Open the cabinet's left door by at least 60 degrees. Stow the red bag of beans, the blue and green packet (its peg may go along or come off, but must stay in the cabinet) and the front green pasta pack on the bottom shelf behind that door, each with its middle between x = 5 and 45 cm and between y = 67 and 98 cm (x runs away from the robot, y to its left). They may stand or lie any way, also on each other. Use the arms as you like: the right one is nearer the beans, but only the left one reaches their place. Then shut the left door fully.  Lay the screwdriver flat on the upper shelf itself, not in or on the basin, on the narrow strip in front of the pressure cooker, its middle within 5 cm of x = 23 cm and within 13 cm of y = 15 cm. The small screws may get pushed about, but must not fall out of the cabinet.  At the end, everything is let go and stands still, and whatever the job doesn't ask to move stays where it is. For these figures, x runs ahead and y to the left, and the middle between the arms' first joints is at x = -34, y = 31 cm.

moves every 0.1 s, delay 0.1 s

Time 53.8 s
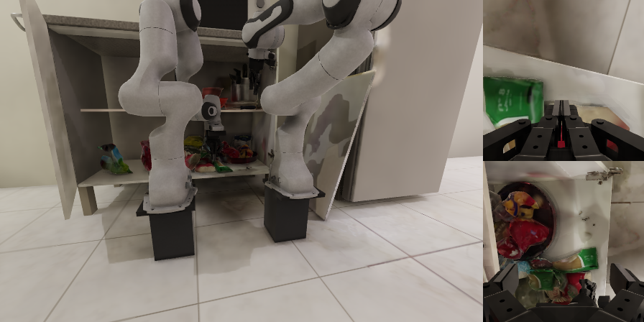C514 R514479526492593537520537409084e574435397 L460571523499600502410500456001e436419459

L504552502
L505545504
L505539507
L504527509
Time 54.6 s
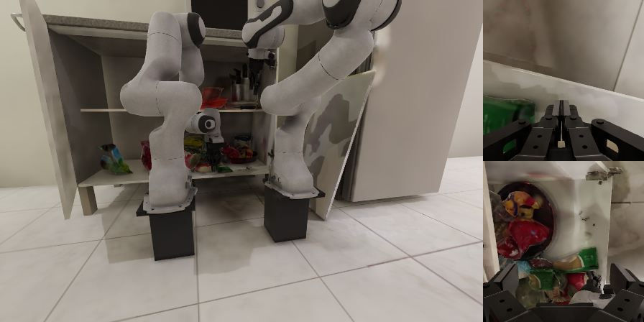C514 R514479526492593537520537409084e574435397 L461585522501600500411501454001e438427471

L526509516500492500499
L530510517500491500499
L531511517499490500499
L530512516498490501499
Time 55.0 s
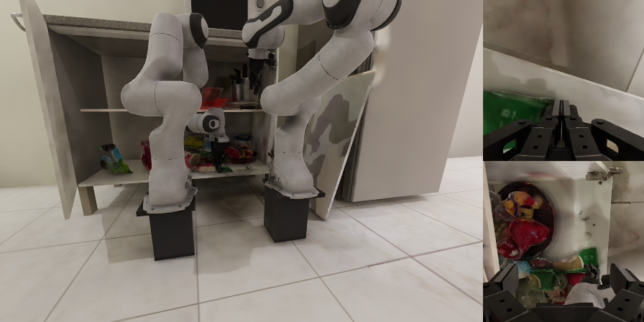C514 R514479526492593537520537409084e574435397 L469584525501600502415502448001e441427472

L530512516497489501499
L527513515497490501499e515515516
L524513513498491501499
L516513510498494501499
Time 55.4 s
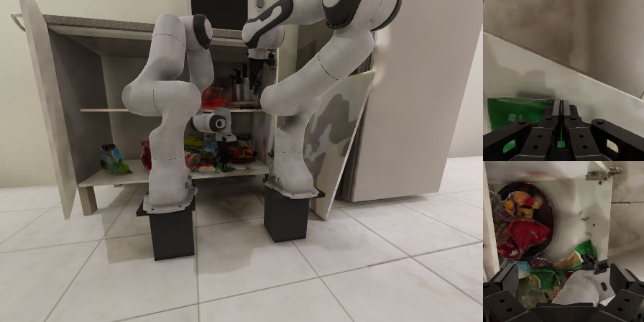C514 R514479526492593537520537409084e574435397 L477584528501600503420502440001e445429473

L510513507497497501499
L504501504497498501499
L501489503497499501499
L497479512499497501540
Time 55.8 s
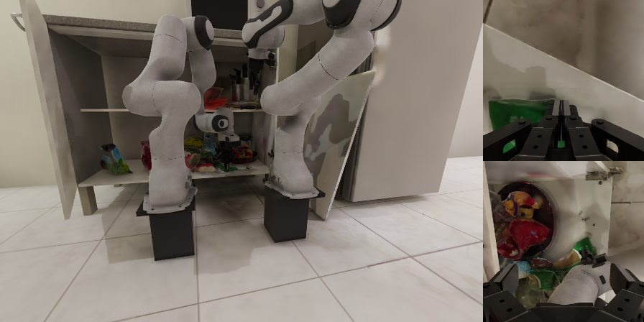C514 R514479526492593537520537409084e574435397 L479583529501600502422502438001e445428472

L493471521501495502540
L489473533503492503540
L487479540504490503540
L486487543504489503540
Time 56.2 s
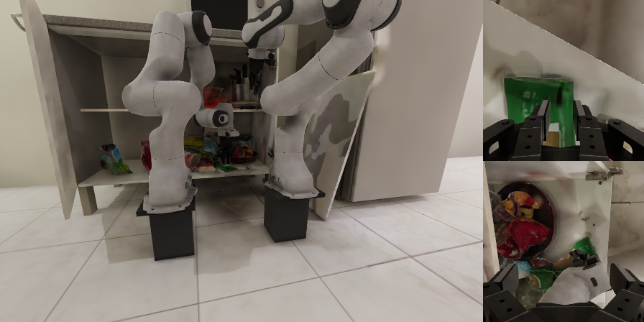C514 R514479526492593537520537409084e574435397 L477575537500600506425504434032e444426470

L486494544504489503540
L489499536503491503540
L493503530502493503535
L497507519500496503526
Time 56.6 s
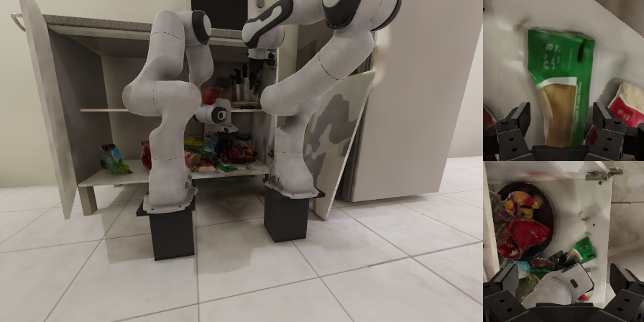C514 R514479526492593537520537409084e574435397 L473571547498599512433508427068e444426469

L500510512499498503517
L501511507498499502508
L500511506
L500510505
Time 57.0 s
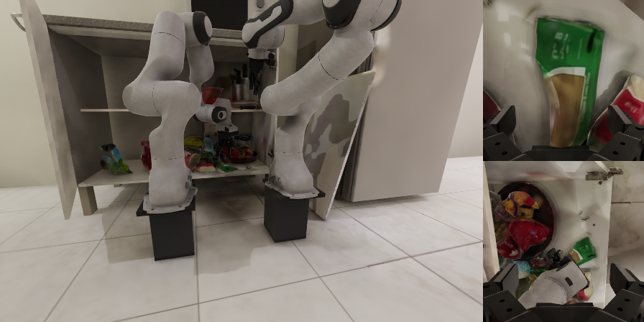C514 R514479526492593537520537409084e574435397 L473571549497599513434508426085e444427470

L499510505
L500509505
L501507504
L501504502
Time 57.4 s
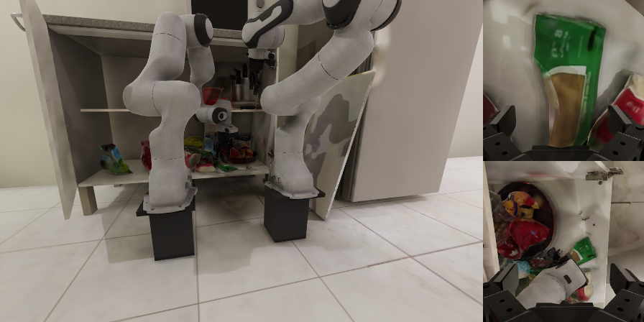C514 R514479526492593537520537409084e574435397 L472573550496599511434506425085e445428472

hold
hold
L499497499
L499497499
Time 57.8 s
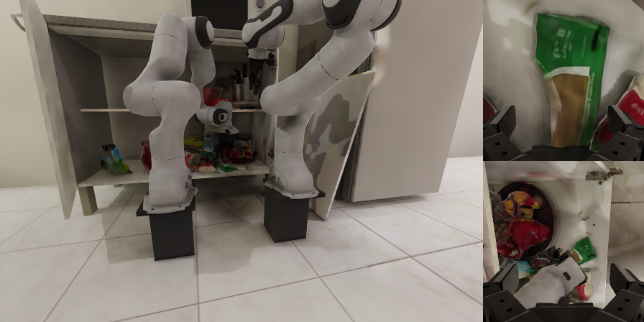C514 R514479526492593537520537409084e574435397 L473574551496599511434505425085e446429473

L500497499
L500497499
L500497499
L500497498
L500498498
L500498498
L500498498
L500498498
L500499498
L500499498
L500500497
L500500497
L500500498
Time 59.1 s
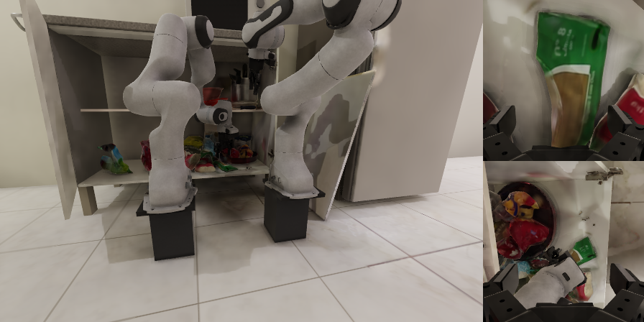C514 R514479526492593537520537409084e574435397 L472573551496599511434505425085e446428472

hold
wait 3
L501504497500497500500
L501507494500494500500
L502510490501490500500
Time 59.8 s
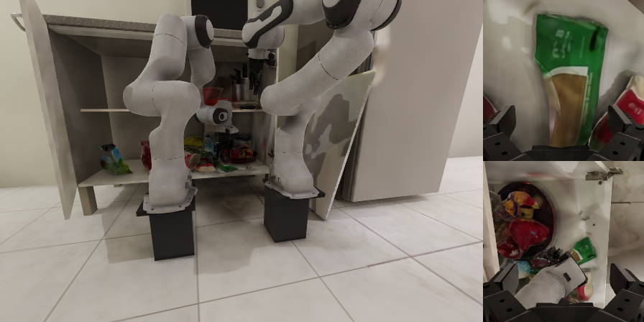C514 R514479526492593537520537409084e574435397 L473573550495599510435505424085e446428472

L502512489501488500500
L501511491501489500500
L501510495502491500500
L500507500502494500500
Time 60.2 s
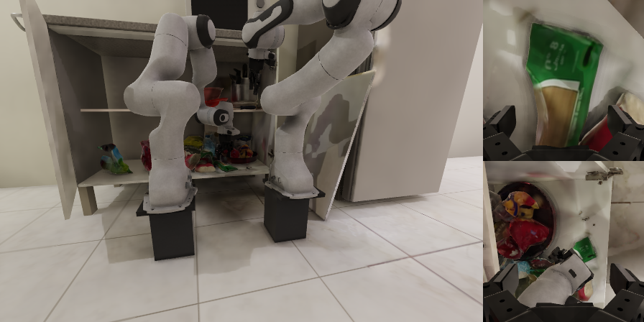C514 R514479526492593537520537409084e574435397 L473576545494599508443503418085e448428472

L499506503502496499500
L499505505502498499500
L499505505502498499500
L499505505502498499500
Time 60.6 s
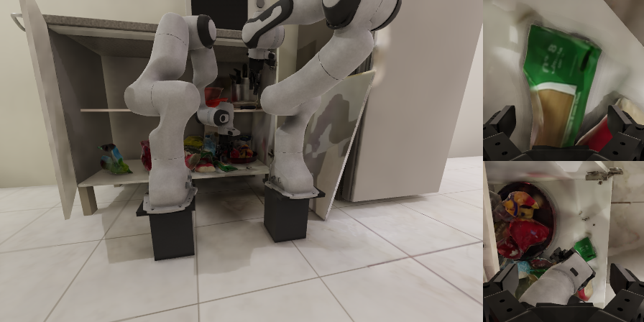C514 R514479526492593537520537409084e574435397 L473576545493599508445503416085e448428471

L500505505
L500505504
L501505503
L501505502
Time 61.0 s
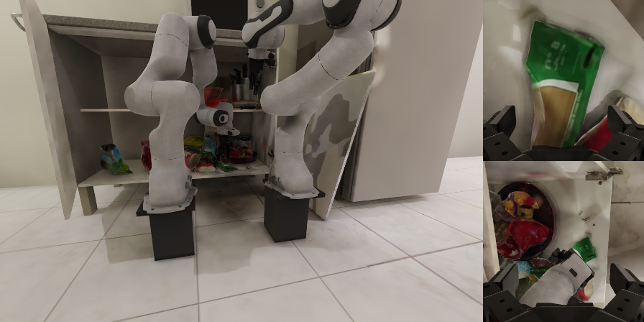C514 R514479526492593537520537409084e574435397 L473576546494599510447505416085e448428472

L501504501
L501502502
L500500502
L500499503
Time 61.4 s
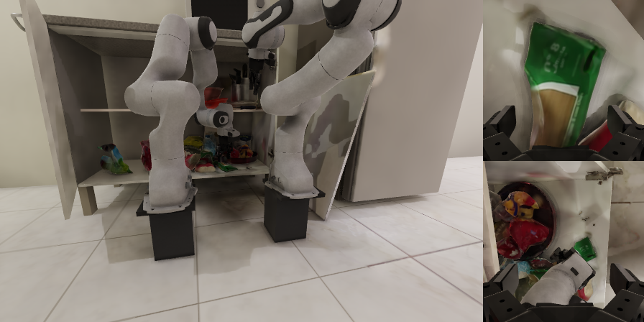C514 R514479526492593537520537409084e574435397 L473578545494599510447505415085e449429472

L500499503
L500499502
hold
hold
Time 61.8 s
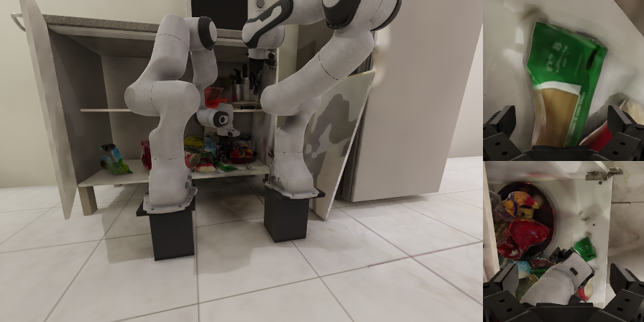C514 R514479526492593537520537409084e574435397 L473577546494599510447506415085e449429472

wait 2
L499503500
L499506501
L499506501
L500508501
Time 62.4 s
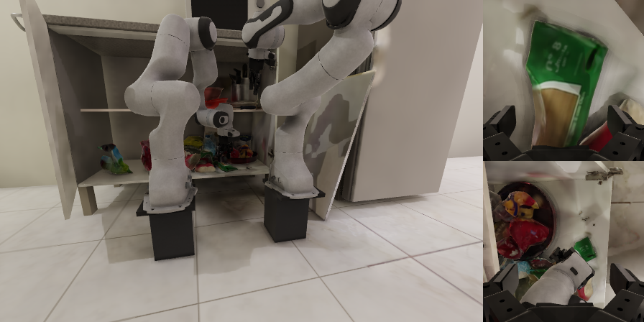C514 R514479526492593537520537409084e574435397 L473578546494599510446505416085e449430473

L500509502
L501509502
L501509502
L501510502
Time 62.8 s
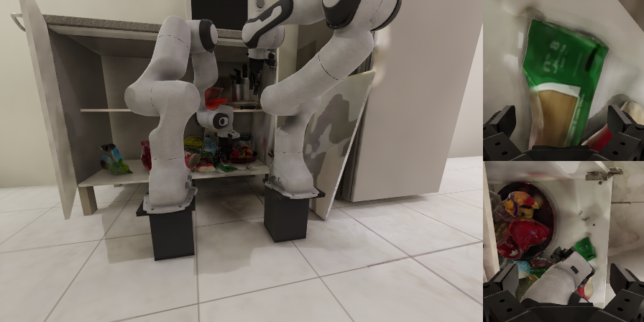C514 R514479526492593537520537409084e574435397 L473580546493599509446504416085e449431475

L501509502
L501509503
L501510503
L501509503
